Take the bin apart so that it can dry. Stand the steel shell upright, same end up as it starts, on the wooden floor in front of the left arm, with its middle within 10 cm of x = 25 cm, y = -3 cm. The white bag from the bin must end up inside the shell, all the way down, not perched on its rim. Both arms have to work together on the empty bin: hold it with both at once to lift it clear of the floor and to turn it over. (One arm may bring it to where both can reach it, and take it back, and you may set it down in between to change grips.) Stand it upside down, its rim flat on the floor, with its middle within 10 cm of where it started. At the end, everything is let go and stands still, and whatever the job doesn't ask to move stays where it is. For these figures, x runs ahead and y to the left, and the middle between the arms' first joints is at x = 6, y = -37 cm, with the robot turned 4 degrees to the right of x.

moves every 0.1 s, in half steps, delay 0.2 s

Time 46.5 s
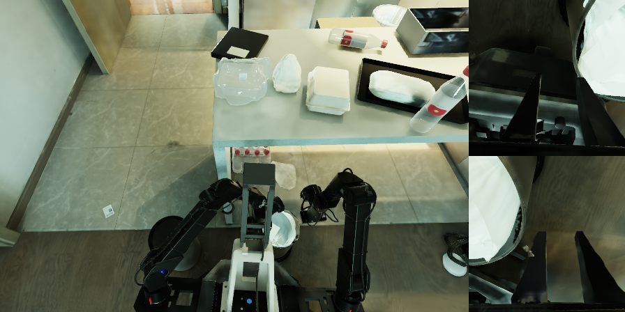C557 R584787342501600499599499512019 L522782333500600500599500516025

R532494494 L524500503500496498500
R526496492 L520500501
R522496493 L516500501500498500500
R518494495 L514498499
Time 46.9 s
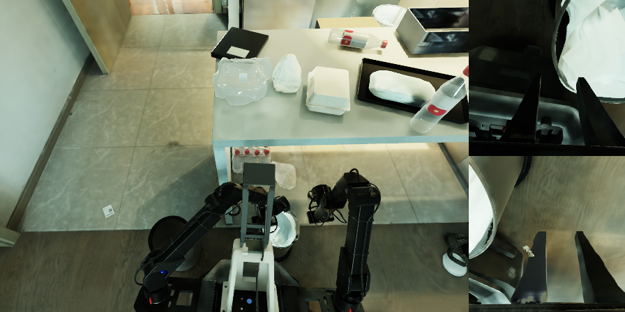C557 R591787342501600499599499512019 L527782334500600500598500518025

R516494495 L514498499502498500500
R514494495 L514498499
R516496493 L514500499500498498500
R512496493 L510500499
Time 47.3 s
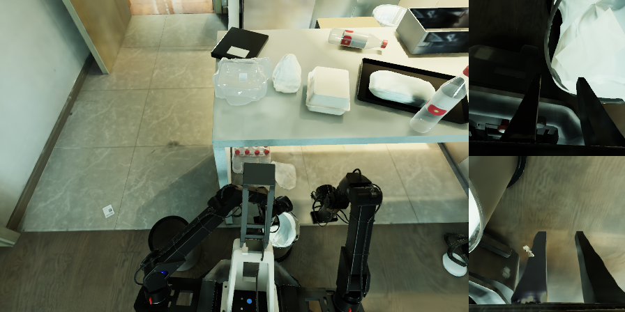C557 R595787341501600499599499512019 L529783334500600500598500520025

R506496496 L506500500
R500494496 L504498500
R498494496
R498494496
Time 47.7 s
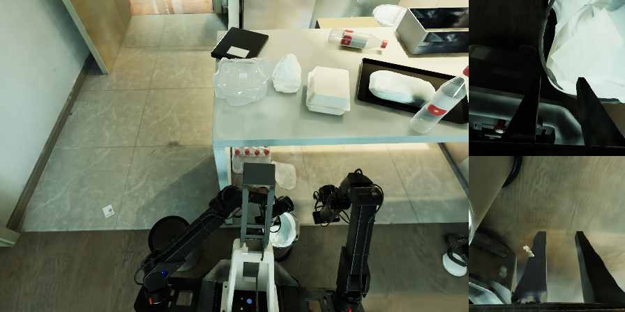C557 R597787341501600499599499511019 L531783334500600500598500520025

R498496496
R500498496
hold
hold
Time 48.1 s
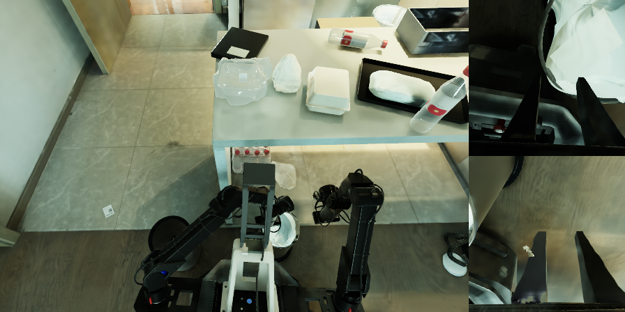C557 R597786341501600500599500512019 L531782334500600500598500520025

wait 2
L504528504
L507550510500502500500
L503552510
L497544510
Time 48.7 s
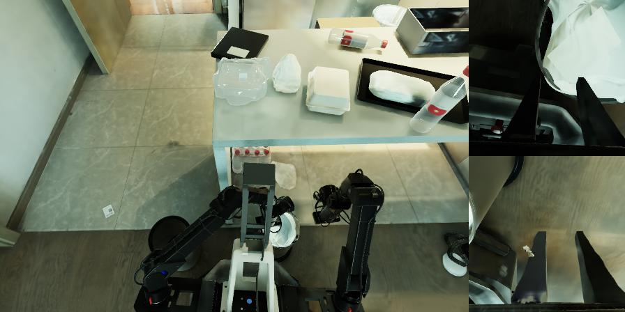C557 R597786341500600499599500512019 L532783334501600500598499520025

L500536506
L502530506
L500520506
L498520502
